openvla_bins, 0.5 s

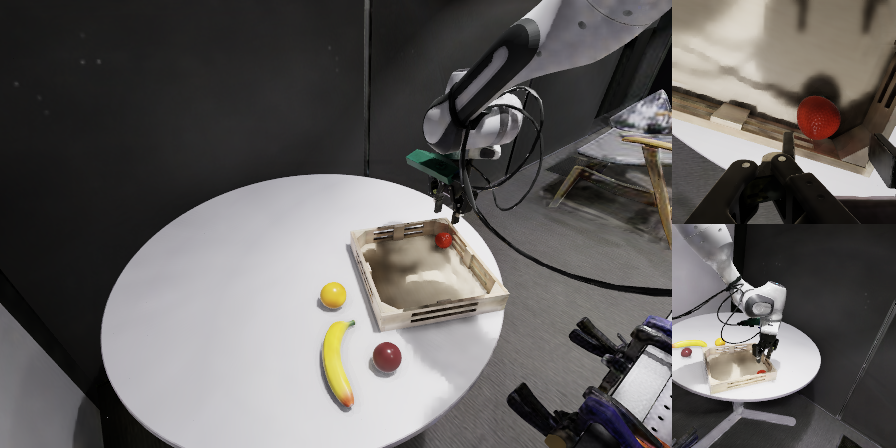R 286 -23 846, 4 83 56, -47 -48 74, 58. Camera 585, -4 -82 -57

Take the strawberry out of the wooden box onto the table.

130 168 151 143 160 111 190
